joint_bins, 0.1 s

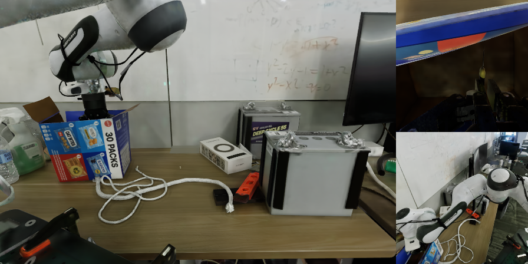R joints -12 71 67 -93 -71 113 -130, 525 422 145, 1 1 -100, 40 -92 0, 12. Camera 11 -261 424, 84 43 -33, 45 -89 -2

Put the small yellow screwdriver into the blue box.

128 127 129 130 129 127 136 0
